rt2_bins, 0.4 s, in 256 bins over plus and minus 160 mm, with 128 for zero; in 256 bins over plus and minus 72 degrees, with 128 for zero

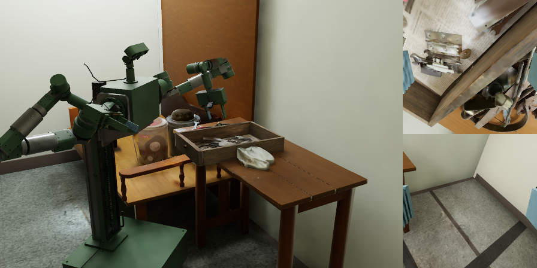R 260 -472 350, 94 0 -35, 10 -95 29, 86. L 319 350 156, 25 11 -96, -96 13 -24, 86. Camera 944 -1614 804, -32 88 -34, 94 34 0

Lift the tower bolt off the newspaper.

0 128 128 128 128 128 128 0 114 113 111 136 143 86 0
